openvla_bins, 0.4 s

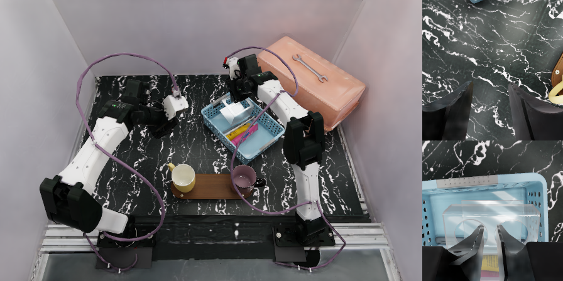R 93 -176 1051, -38 -7 92, 82 -49 30, 15. L -145 -53 877, 56 2 83, 39 88 -28, 41. Camera 943, 0 -51 -86

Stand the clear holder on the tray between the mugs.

122 136 88 127 135 138 0 128 128 128 128 128 128 124
